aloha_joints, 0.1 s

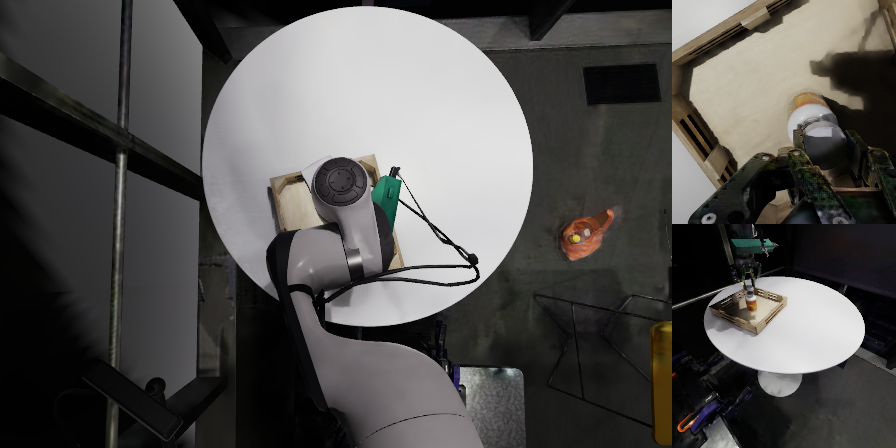R joints 16 18 -1 -118 1 134 -62, 569 154 134, 0 0 -100, -97 24 0, 38. Camera 453 158 910, 14 0 -99, 1 -100 0
[0.274, 0.316, -0.010, -2.055, 0.024, 2.343, -1.076, 0.44]

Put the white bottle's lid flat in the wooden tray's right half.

[0.272, 0.317, -0.012, -2.056, 0.023, 2.348, -1.079, 0.00]
